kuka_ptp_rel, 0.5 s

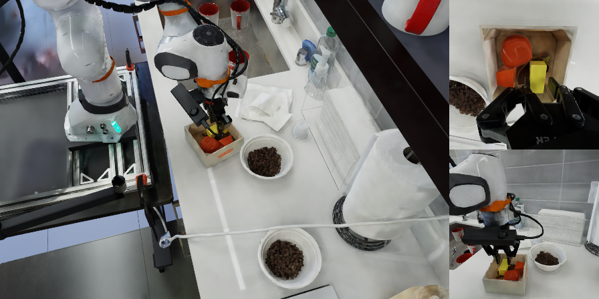R joints 1 -6 -27 -169 -3 166 -43, 309 -132 57, 3 0 -100, -33 94 -1, 39. Camera 181 -791 942, 12 53 -84, 97 -22 0

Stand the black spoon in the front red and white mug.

PTP_REL {A1 4.32, A2 -12.79, A3 10.67, A4 -2.71, A5 0.48, A6 -10.38, A7 9.16}
GRIP(33.1)
